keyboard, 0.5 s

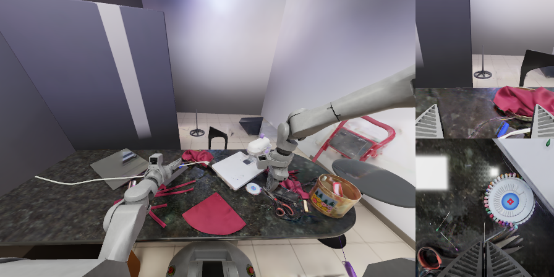R 320 558 438, 0 100 0, 10 0 100, 2. L -219 478 572, 1 30 95, 100 -1 -1, 119. Base. Camera 614, 0 50 86, 100 0 0

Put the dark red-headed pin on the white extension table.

R> a55 r51 w53 x2
